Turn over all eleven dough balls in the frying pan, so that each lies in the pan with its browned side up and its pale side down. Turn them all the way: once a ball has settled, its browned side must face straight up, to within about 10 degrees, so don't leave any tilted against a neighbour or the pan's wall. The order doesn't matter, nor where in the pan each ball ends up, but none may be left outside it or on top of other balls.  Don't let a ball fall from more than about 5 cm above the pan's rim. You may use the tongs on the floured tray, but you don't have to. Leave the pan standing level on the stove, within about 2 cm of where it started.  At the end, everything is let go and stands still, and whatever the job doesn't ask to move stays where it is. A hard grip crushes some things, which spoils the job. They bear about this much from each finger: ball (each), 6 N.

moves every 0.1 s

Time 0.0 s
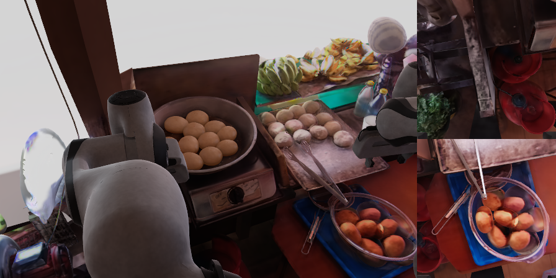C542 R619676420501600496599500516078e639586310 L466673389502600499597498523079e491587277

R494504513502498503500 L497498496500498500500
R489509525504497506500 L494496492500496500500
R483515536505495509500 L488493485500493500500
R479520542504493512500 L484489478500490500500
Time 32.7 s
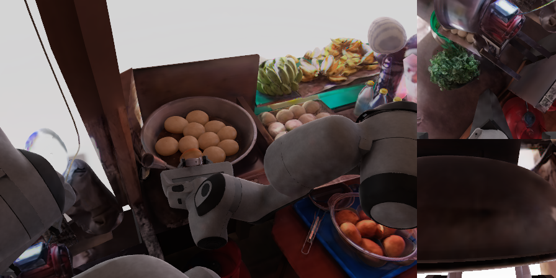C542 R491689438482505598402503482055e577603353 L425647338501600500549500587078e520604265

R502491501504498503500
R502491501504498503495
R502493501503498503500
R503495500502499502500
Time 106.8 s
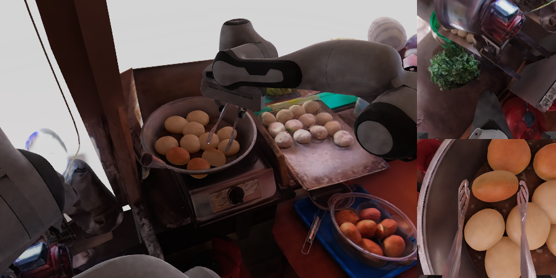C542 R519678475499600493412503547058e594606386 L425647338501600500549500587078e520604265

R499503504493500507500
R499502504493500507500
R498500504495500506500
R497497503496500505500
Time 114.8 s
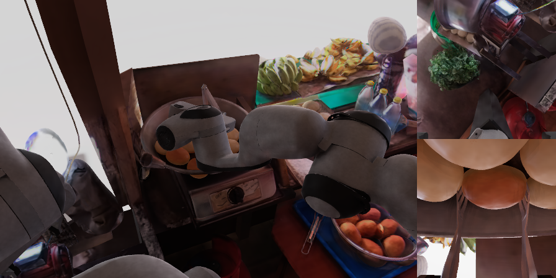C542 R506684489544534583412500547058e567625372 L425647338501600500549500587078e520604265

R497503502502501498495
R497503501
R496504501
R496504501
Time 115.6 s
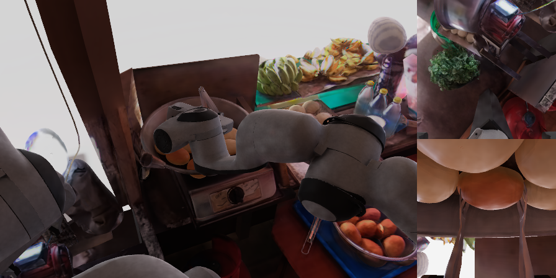C542 R505684489546531583412500548056e567626373 L425647338501600500549500587078e520604265

R510451513482500510500
R513442515475501513500
R519446507472504516500
R522453498473507517500
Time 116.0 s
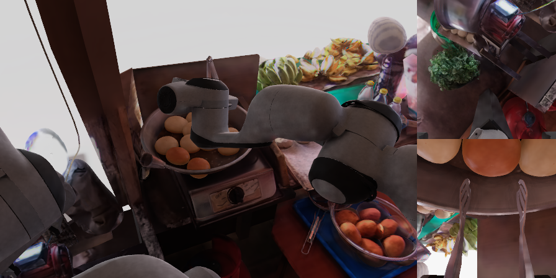C542 R509669494545550575414500552056e573620376 L425647338501600500549500587078e520604265

R525472484476512516500
R524488473478515515500
R518500472480517514500
R513503476481518514500
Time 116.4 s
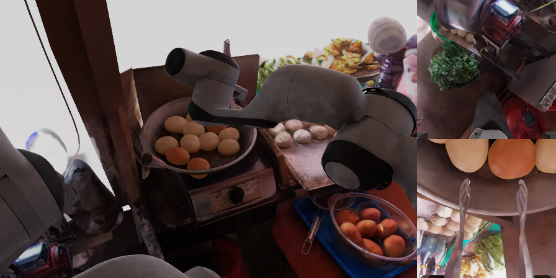C542 R517663490548568556425500566056e578615378 L425647338501600500549500587078e520604265

R511503481483519516500
R510501485484520517500
R508501489486520518500
R505502491487521519500
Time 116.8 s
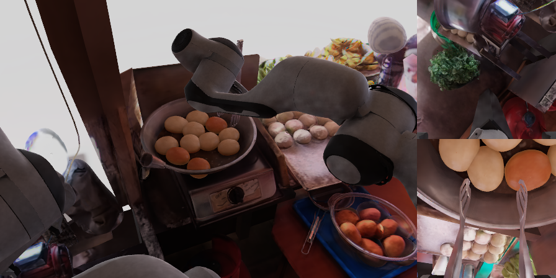C542 R521664485548580535440501580056e580615381 L425647338501600500549500587078e520604265

R502504492488521519500
R500505492489521520500
R497505493490521520500
R496505493491521520500
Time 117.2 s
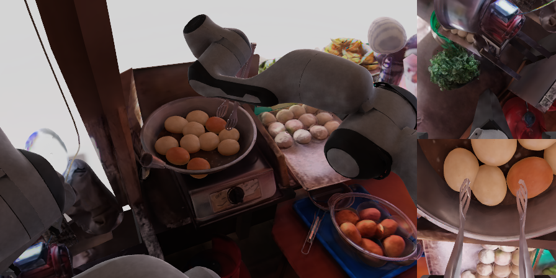C542 R523666484540590518460500592056e582616385 L425647338501600500549500587078e520604265

R492504494492521521500
R489504495493521521500
R486504495494521522500
R485504495495521522500
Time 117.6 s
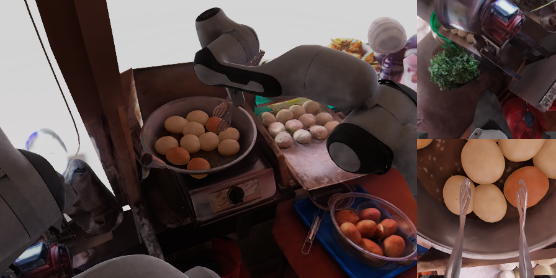C542 R522668483527596506481500598056e584616388 L425647338501600500549500587078e520604265

R481504496497521523500
R479505496497521523500
R477505495498521524500
R476505495499521524500
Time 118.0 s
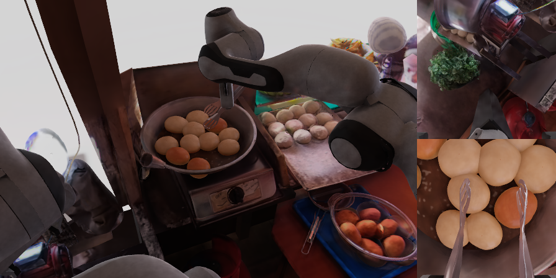C542 R516672484510600502503498600056e586616389 L425647338501600500549500587078e520604265

R475503493500521523500
R475502490501521523500
R473502489502522523500
R471504488502522523500
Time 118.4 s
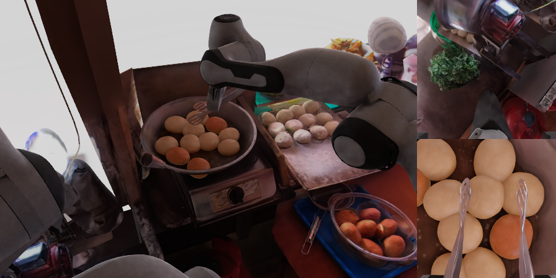C542 R508676486491599506525496597056e586614389 L425647338501600500549500587078e520604265

R473506490502519520500
R476506491502515518500
R479505492502512515500
R483502493502510513500
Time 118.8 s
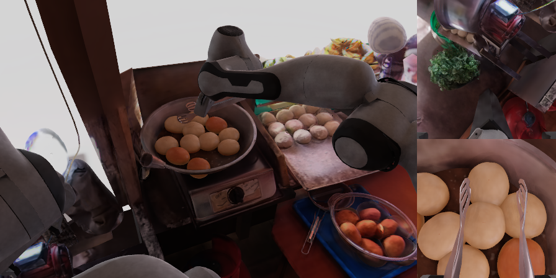C542 R500681486479597512539497592056e586614387 L425647338501600500549500587078e520604265

R487500494501508511500
R490500494501506511500
R493500494502504510500
R494502493502504510500
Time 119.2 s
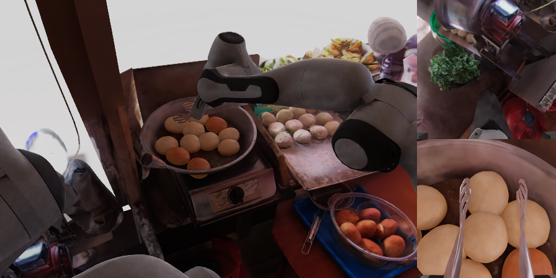C542 R498683486474595516544497590056e585614387 L425647338501600500549500587078e520604265

R496502492502504510500
R496502491501504510500
R497500491501503509500
R498496490501502508500
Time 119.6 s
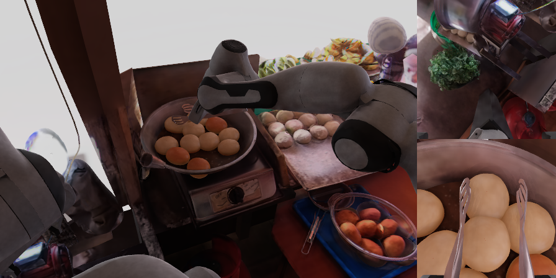C542 R497686486470594518546497589056e585614387 L425647338501600500549500587078e520604265

R499492491500502507500
R500490491500501506500
R500488491499501505500
R500488491499501505500
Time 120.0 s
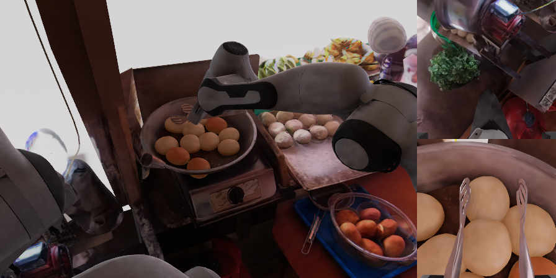C542 R496686486468593519547498588056e585613386 L425647338501600500549500587078e520604265

R502491491499501504500
R503496492
R504501494
R503504497
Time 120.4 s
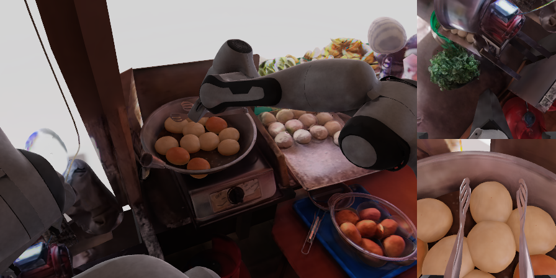C542 R496683484465592519548500587056e587610385 L425647338501600500549500587078e520604265

R501504500
R499503502
R498501502
R498500503
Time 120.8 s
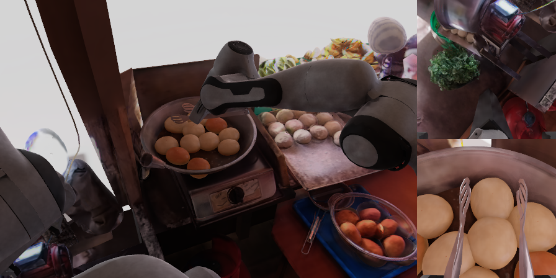C542 R497684483465592519548500588056e587610384 L425647338501600500549500587078e520604265

R498500503
R498500503
R498500503
R498500503
R498500503
R498500503
R498501502
R499502502
R499502502
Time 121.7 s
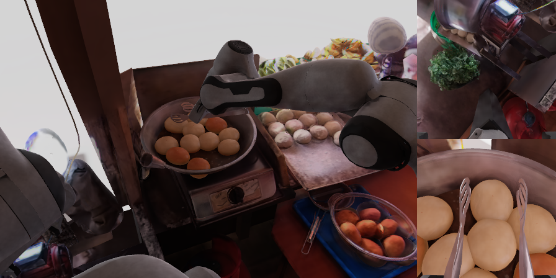C542 R497684484465592519548500588056e587610385 L425647338501600500549500587078e520604265

R499502502
hold
hold
hold
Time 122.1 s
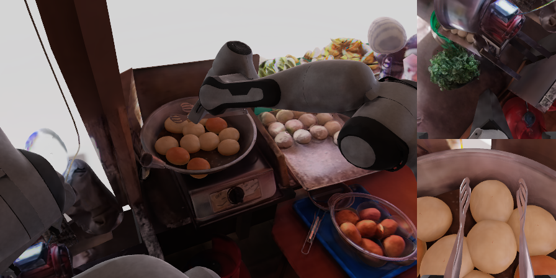C542 R496684484465592519548500588056e586611385 L425647338501600500549500587078e520604265

hold
R502499500
R499510502499500499500
R497519503499500498500
R496520503
R494521504
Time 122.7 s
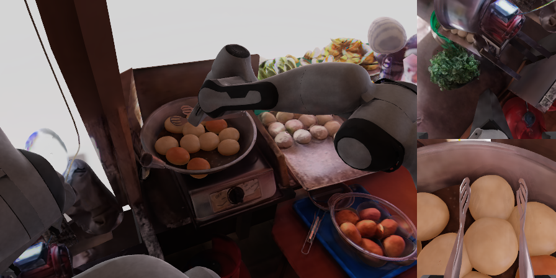C542 R496688485466592518548500588056e585613386 L425647338501600500549500587078e520604265

R493519505
R493516505
R493514504
R494509503
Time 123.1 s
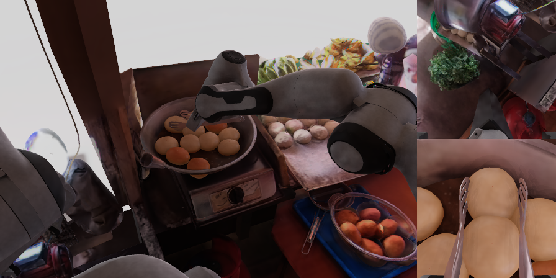C542 R494694485467593518547500588056e584617388 L425647338501600500549500587078e520604265

R494507503
R494507503
R494508503
R495509503
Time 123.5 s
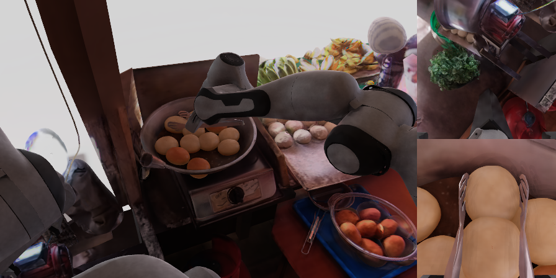C542 R494696486468593518547500588056e583618388 L425647338501600500549500587078e520604265

R495508502
R495506502
R496504502
R496501501
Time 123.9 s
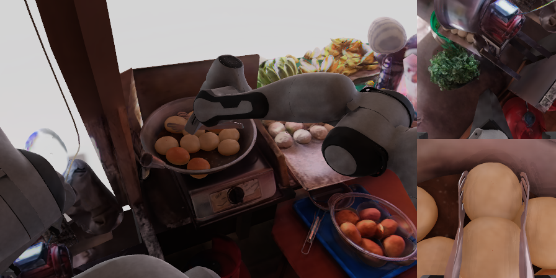C542 R493698486468593518547499588056e582620389 L425647338501600500549500587078e520604265

R497500501
R497500501
R497500501500501501495
R498500500500501501495
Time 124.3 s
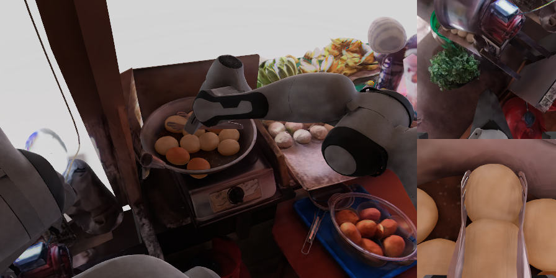C542 R493697487467593518547500588052e582620389 L425647338501600500549500587078e520604265

R499501500500501501495
R499500500500501500495
R500500500500500500495
R500500500500500500495
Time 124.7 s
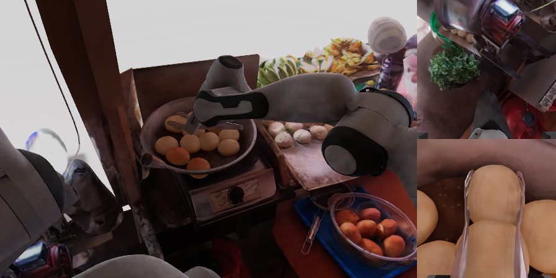C542 R492698487466592518547500588049e582620389 L425647338501600500549500587078e520604265

R500500500500500500495
R500500500500500499495
R500500500500500499509
hold
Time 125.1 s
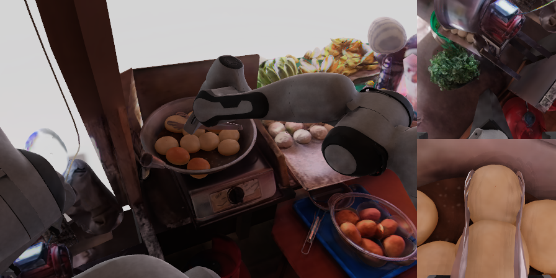C542 R492698487466592518547500588048e582620390 L425647338501600500549500587078e520604265

hold
hold
R499483500498500495500
R498467501496500491500
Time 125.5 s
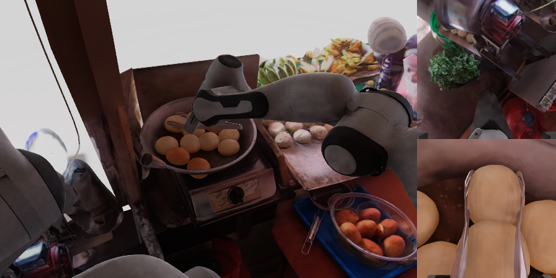C542 R492696486468593516547501588049e582621390 L425647338501600500549500587078e520604265

R498455502494499488500
R498450504494499487500
R502453501495498486500
R505458499495496485500
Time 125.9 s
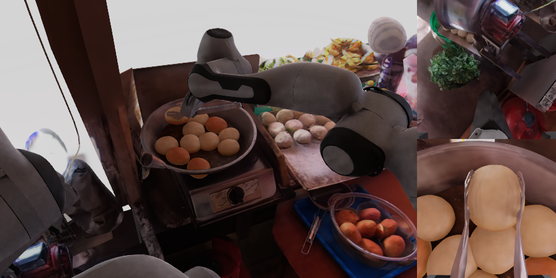C542 R492681485479597508546502589049e582622391 L425647338501600500549500587078e520604265

R517465490495492484500
R527469483495488483500
R534477479496484484500
R539482476496479485500
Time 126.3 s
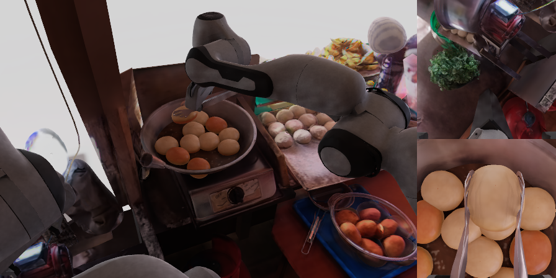C542 R498673481494600502537500593049e582623391 L425647338501600500549500587078e520604265

R536485477496477485500
R533486476496476485500
R528488476496476485500
R523489477497476485500
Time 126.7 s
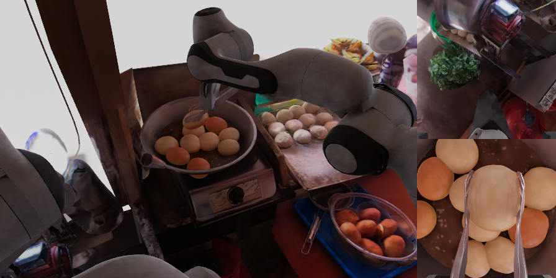C542 R506670477508600499517500599049e583619389 L425647338501600500549500587078e520604265

R519489477498475484500
R517489478499475484500
R514489479499475484500
R512488480499476484500
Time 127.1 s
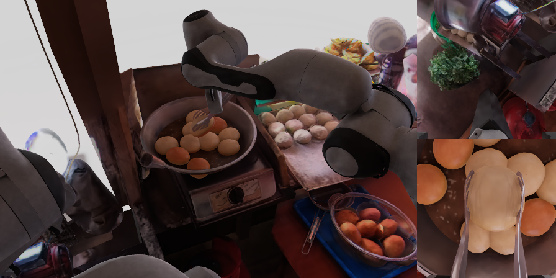C542 R509668473523597503494499600049e581618387 L425647338501600500549500587078e520604265

R510488481500476484500
R509488483501476484500
R507488483502475485500
R506489483502475485500
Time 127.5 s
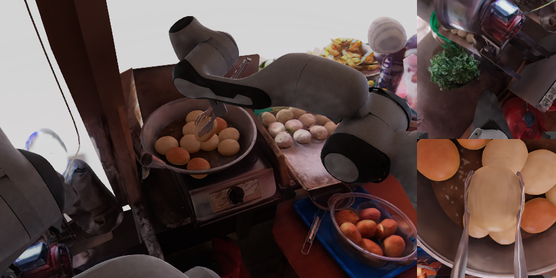C542 R509666470534593512472498596049e579618383 L425647338501600500549500587078e520604265

R506490482503476484500
R505490483503476484500
R503491483504476485500
R503492483505475486500
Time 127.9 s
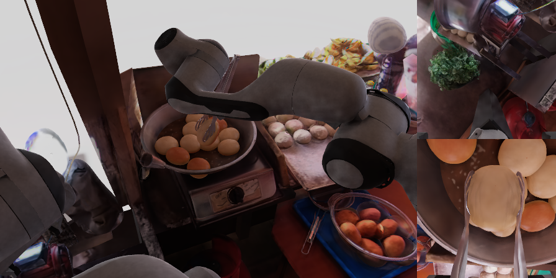C542 R507665467543586526452498588049e577616379 L425647338501600500549500587078e520604265

R503493483506475486500
R504493482507475486500
R506494480507475487500
R508494479507475487500
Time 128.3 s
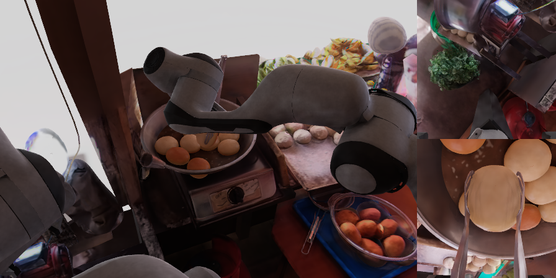C542 R503664464545578544433497574049e578611373 L425647338501600500549500587078e520604265

R511495477508475487500
R513495476508476487500
R515498473509478487500
R517500471510479487500
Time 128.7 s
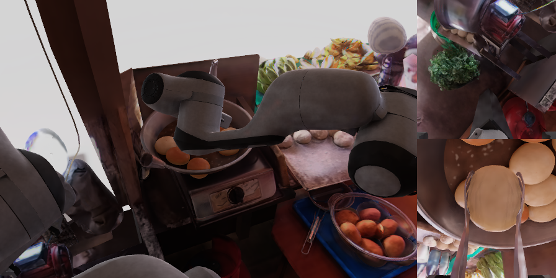C542 R502663459542567561419498558049e581605366 L425647338501600500549500587078e520604265

R516514471512484487500
R514527471514489488500
R514527477511493491500
R510532480512496491500
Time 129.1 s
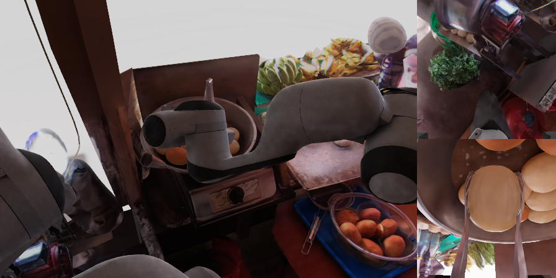C542 R502669453541555573413499550049e582602362 L425647338501600500549500587078e520604265

R507533484514497490500
R504533486516498489500
R502532486517499488500
R503525488514500489500
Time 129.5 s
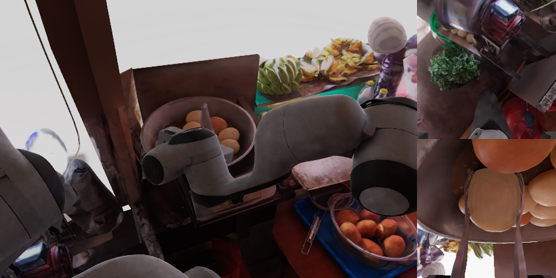C542 R502680448543539581412499547049e577606359 L425647338501600500549500587078e520604265

R503516491511500491500
R505505496507500494514
R506499499504501495507
R507496501503501496500
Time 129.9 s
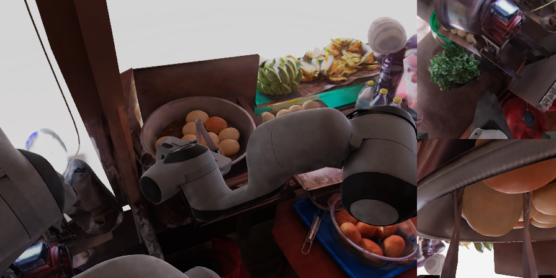C542 R501684446544533583412499547057e573609358 L425647338501600500549500587078e520604265

R506495501502501497495
R505495500502500497500
R505496499502500497495
R505497499502500497500
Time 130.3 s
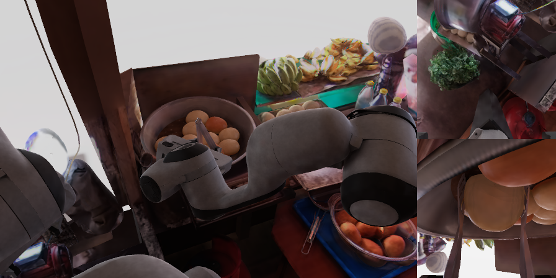C542 R502683446545531584412499548057e573609357 L425647338501600500549500587078e520604265

R504499498501500497500
R504501498
R503502499
R503501500
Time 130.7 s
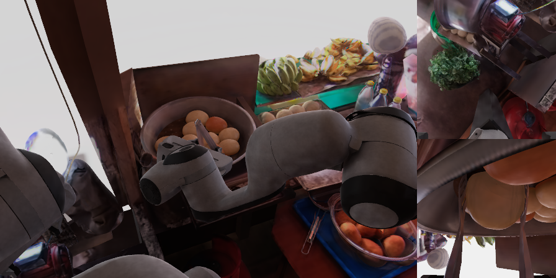C542 R502683446546529584412500548057e573609357 L425647338501600500549500587078e520604265

R505484504494500502500
R506468508489500505500
R508452513482500509500
R510442516476500514500
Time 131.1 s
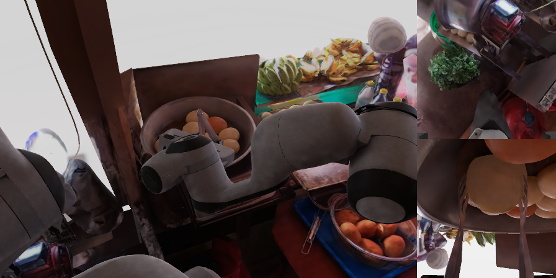C542 R504676448545535582412502548057e577605357 L425647338501600500549500587078e520604265

R512440519473500516500
R512442520472500517500
R511461519472499518500
R509480519473499518500
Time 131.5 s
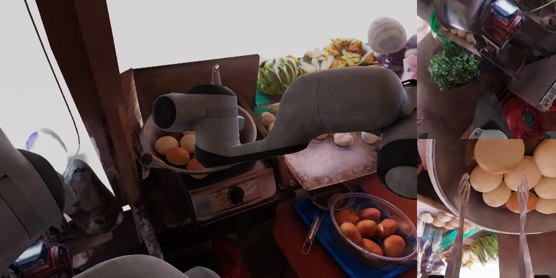C542 R509660455540560569412502548057e588597361 L425647338501600500549500587078e520604265

R507495519473499517500
R506502520474499517500
R504503520474499517500
R503501521475500517500
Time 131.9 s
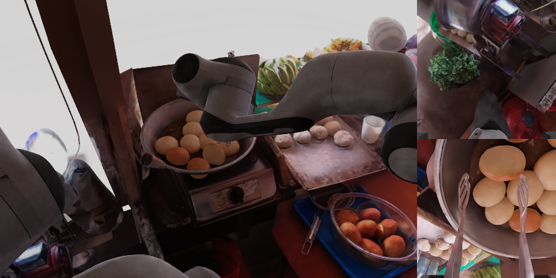C542 R514661462531580550412504548057e592595366 L425647338501600500549500587078e520604265

R503500521475500517500
R501500522476500518500
R499503523476499518500
R498506524476499518500
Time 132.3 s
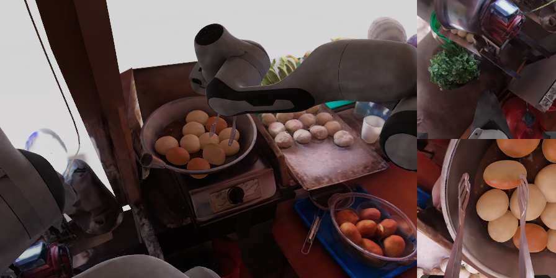C542 R518663467520594529412504548057e595596371 L425647338501600500549500587078e520604265

R498511524476500518500
R498514524476500517500
R497519523476501517500
R496521522476501517500
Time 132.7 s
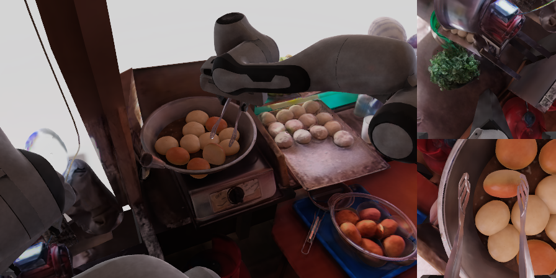C542 R521669472507600505412504547057e596600379 L425647338501600500549500587078e520604265

R493514518483500514500
R492512516485500513500
R490508513486500512500
R490506510486500512500
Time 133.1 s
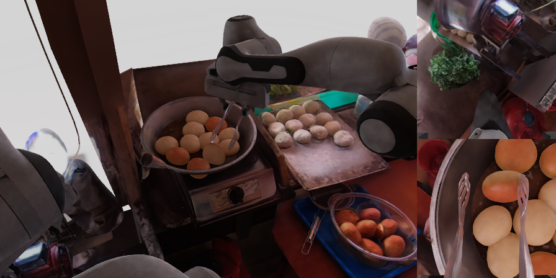C542 R522676476500599490412505547057e595606387 L425647338501600500549500587078e520604265

R491504511488501512500
R492502512490501511500
R492501510492501510500
R492500509492501510500
